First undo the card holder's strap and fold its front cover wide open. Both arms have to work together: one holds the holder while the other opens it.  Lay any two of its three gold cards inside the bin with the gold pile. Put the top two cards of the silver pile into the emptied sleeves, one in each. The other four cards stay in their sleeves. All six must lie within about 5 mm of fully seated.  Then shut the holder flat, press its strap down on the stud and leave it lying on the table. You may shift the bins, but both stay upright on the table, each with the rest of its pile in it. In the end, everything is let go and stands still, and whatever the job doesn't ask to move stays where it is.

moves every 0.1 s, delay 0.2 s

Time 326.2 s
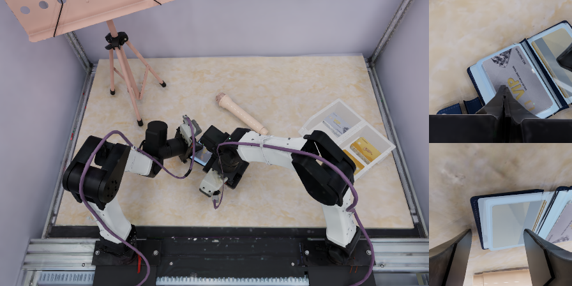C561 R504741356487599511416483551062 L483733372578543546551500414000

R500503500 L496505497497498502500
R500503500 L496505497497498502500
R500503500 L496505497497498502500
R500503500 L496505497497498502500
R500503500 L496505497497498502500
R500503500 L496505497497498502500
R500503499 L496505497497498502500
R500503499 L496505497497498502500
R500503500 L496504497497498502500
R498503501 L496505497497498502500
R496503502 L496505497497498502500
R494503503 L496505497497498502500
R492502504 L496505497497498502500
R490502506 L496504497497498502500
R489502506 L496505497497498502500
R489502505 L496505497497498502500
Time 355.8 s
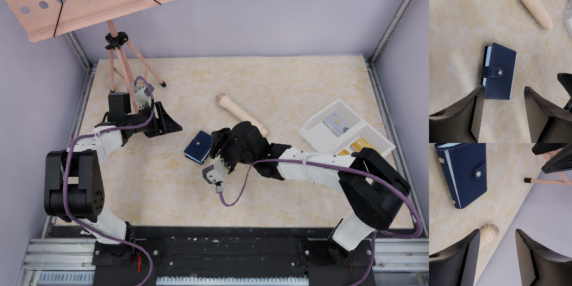C561 R493713366430558542449419528043 L462714380571551548568431474049

R501502499 L499502499
R501502499 L499502499
R501502499 L499502499
R501502499 L499502499
R501502499
R501502499 L500502499
R501502499
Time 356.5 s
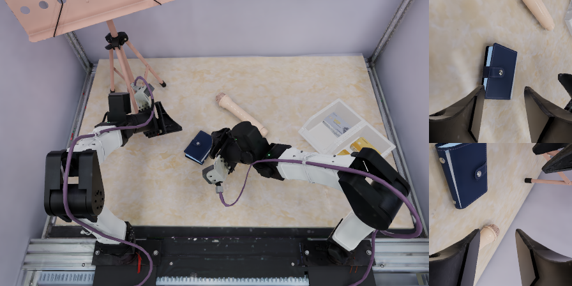C561 R493713366430558542449419528043 L461715381570552549568431475049

hold
hold
hold
hold
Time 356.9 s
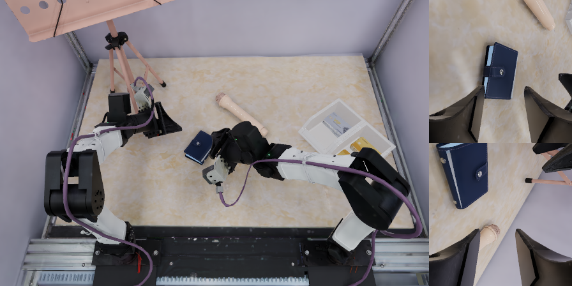C561 R493713366430558542449419528043 L461715380570552549568431475049

hold
hold
hold
hold
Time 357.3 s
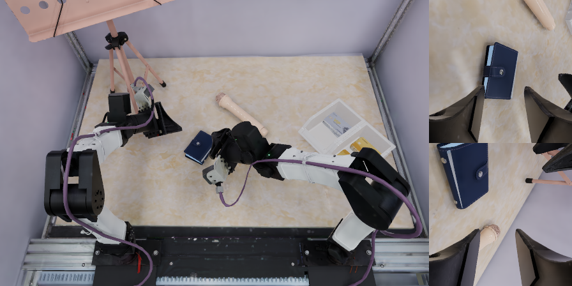C561 R493713366430559542449419528043 L461715380570552549568431475049

hold
hold
hold
hold
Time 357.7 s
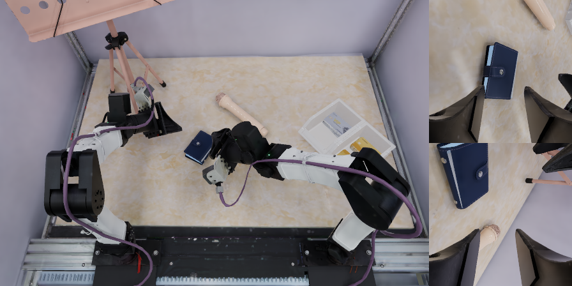C561 R493713366430559542449419528043 L461715380570552549568431475049

done
